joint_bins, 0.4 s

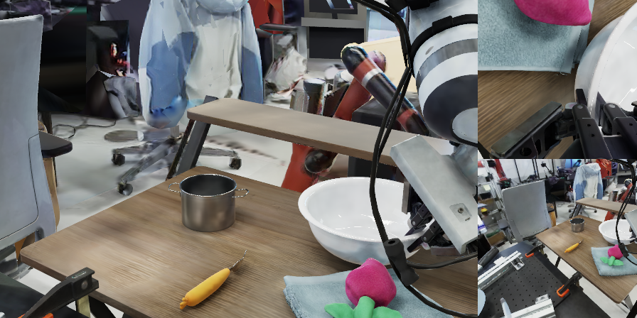R joints -24 51 4 -89 43 133 -31, 681 -140 65, 21 51 -83, 30 77 55, 11. Camera -37 -376 459, 75 56 -36, 60 -80 0

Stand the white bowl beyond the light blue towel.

128 134 127 137 127 126 130 0
